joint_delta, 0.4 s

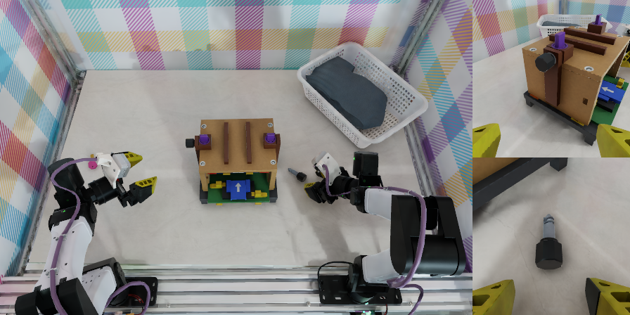R joints -3 83 24 8 -36 -37, 297 -222 42, 52 56 -65, 74 -67 1, 50. L joints 18 54 22 0 68 31, 259 225 190, 59 -79 -20, -80 -60 0, 69. Camera -159 -6 967, 50 1 -87, -1 -100 -1

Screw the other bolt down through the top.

R543572508584525543501 L500500500500500505501
